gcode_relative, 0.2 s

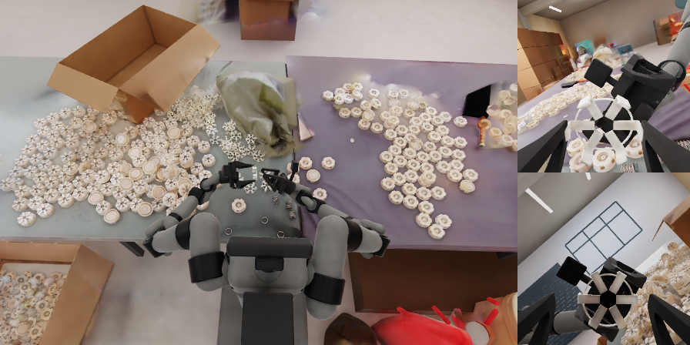R 431 11 215, 27 86 43, 75 10 -66, 77. L 432 62 215, 8 -98 16, -94 -12 -32, 59. Camera -188 19 1233, 52 1 -85, 3 -100 0

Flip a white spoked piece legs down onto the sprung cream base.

T1 G91 G1 X-0.5 Y0.6 Z-0.2 A0.4 B-0.1 C0.0 S77.0
T2 G91 G1 X0.0 Y0.0 Z0.0 A0.0 B0.0 C0.0 S53.9
